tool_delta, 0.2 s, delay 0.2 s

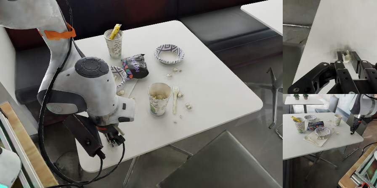R -100 621 323, 1 100 0, -69 1 72, 22. Camera 637, 0 75 66, 100 0 0

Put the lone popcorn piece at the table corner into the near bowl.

R503501484499501501501
